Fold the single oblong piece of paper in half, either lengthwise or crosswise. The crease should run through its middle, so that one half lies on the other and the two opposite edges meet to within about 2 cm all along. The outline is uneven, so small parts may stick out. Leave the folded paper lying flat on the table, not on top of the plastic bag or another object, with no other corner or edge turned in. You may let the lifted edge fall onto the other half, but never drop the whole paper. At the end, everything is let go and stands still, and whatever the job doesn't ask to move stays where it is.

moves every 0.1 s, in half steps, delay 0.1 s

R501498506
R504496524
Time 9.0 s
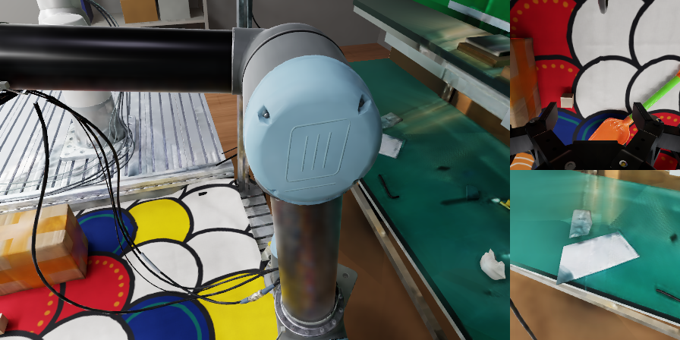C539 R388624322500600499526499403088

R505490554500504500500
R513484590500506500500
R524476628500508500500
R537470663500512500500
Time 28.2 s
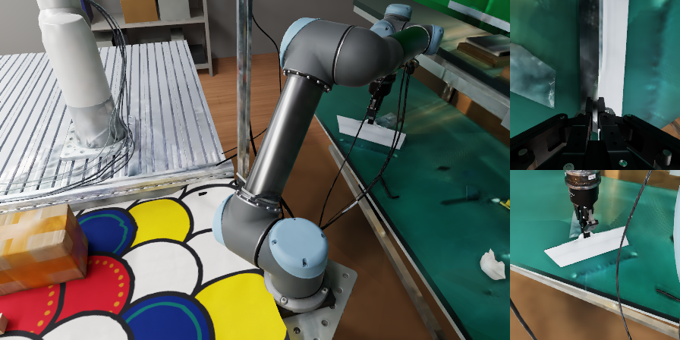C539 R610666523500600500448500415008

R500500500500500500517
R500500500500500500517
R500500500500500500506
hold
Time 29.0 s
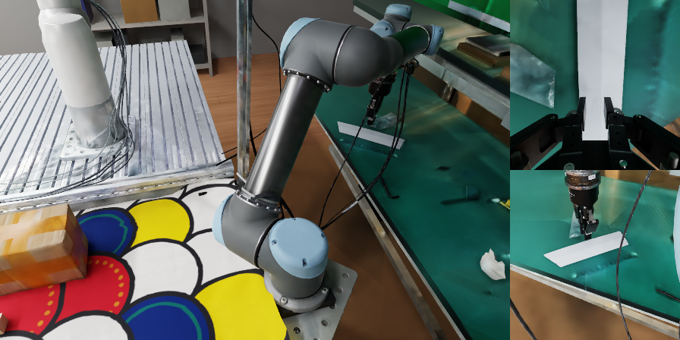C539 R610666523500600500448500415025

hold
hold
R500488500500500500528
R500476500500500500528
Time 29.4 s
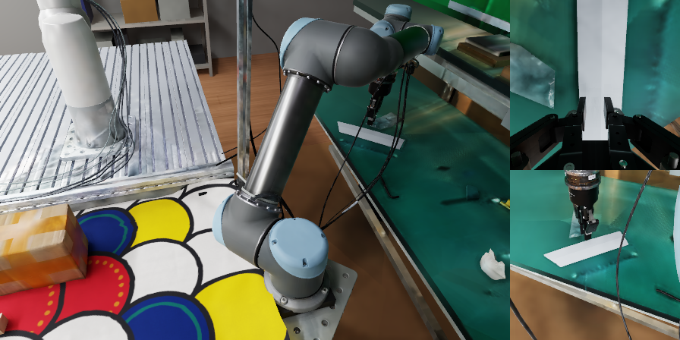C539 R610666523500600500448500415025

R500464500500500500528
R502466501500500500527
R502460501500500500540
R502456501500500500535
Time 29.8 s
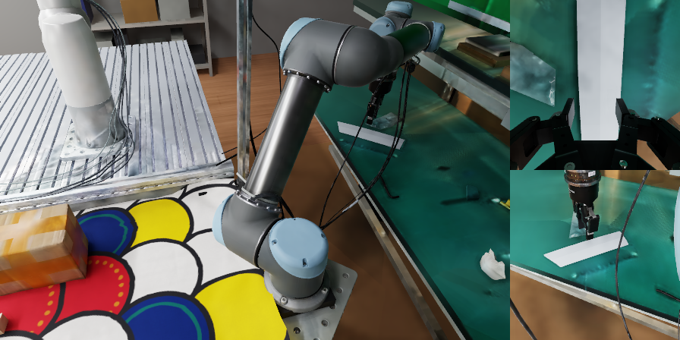C539 R610663523500600499448499415053

R502452501501500498535
R502448501501500498535
R502446501501500498521
R502452501501500498506
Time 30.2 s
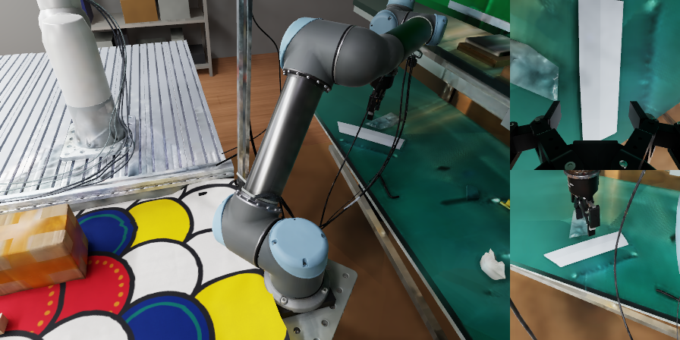C539 R610657523500600499448499415088

R500464500
R500476500
R500484500
R502490501
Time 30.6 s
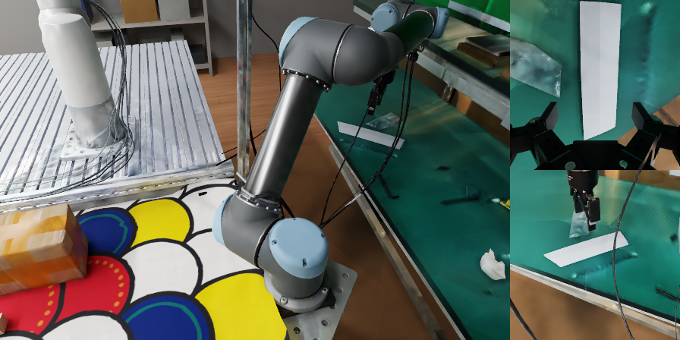C539 R610654523500600499448499415088

R502492501
R502494501
R502496501
hold
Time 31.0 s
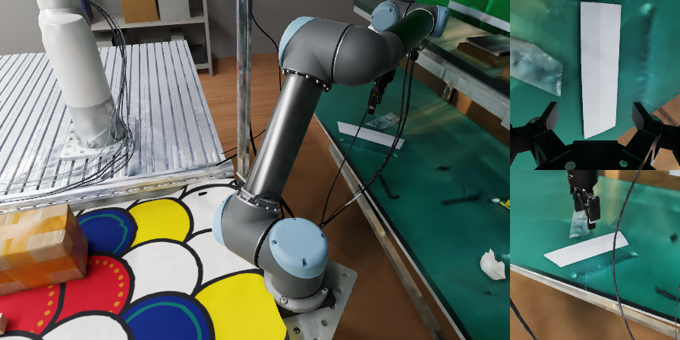C539 R610653523500600500448500415088

hold
hold
hold
hold
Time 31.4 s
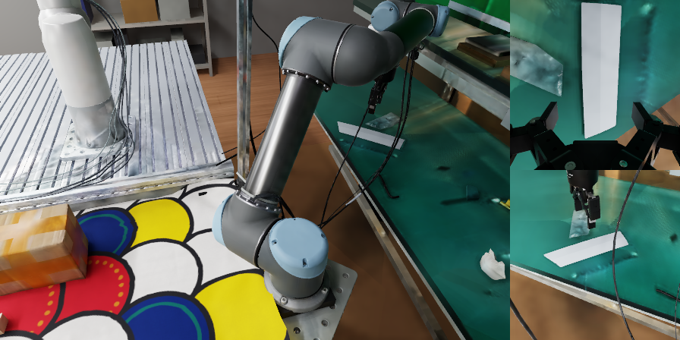C539 R610653523500600500448500415088

hold
hold
hold
hold
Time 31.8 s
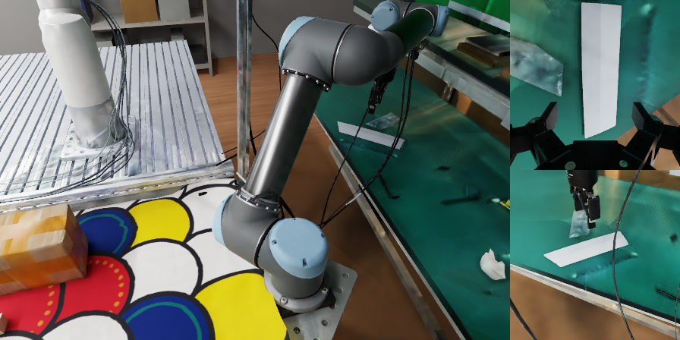C539 R610653523500600500448500415088

hold
hold
hold
hold
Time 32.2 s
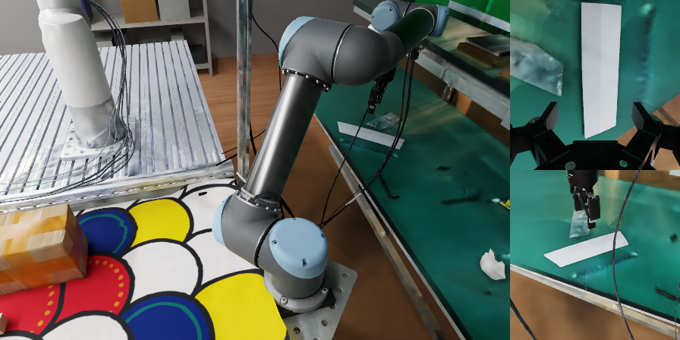C539 R610653523500600500448500415088

done
